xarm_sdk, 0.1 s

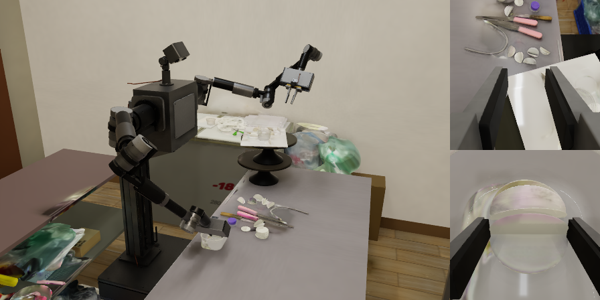R 371 -306 20, 0 67 -74, 100 1 1, 48. L 539 264 488, -16 -57 -80, -99 7 14, 22. Camera 910 -1675 941, -32 88 -34, 94 34 0
right.set_servo_cartesian([370.8, -306.0, 19.8, 179.2, -42.2, 91.2])
right.set_gripper_position(496)
left.set_servo_cartesian([539.0, 263.7, 488.0, 169.9, -35.3, -88.5])
left.set_gripper_position(228)

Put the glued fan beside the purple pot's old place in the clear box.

right.set_servo_cartesian([369.7, -304.7, 18.7, 179.3, -42.2, 91.8])
right.set_gripper_position(571)
left.set_servo_cartesian([539.1, 263.7, 488.2, 170.0, -35.3, -88.5])
left.set_gripper_position(232)
